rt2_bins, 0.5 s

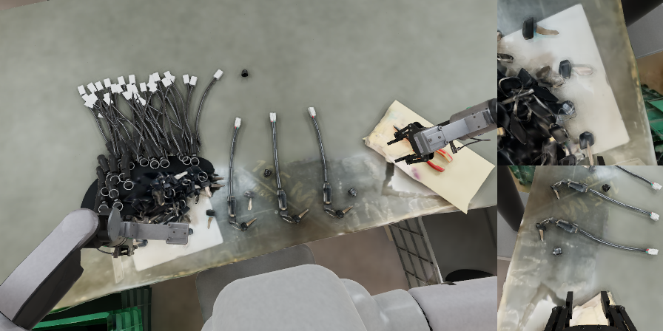R 316 -367 149, 8 55 -83, 98 10 17, 35. L 285 281 58, 4 2 -100, -96 27 -4, 36. Camera 119 39 997, 28 -7 -96, -25 -97 0

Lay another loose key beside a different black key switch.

0 128 128 128 128 128 128 127 122 127 131 126 128 130 117
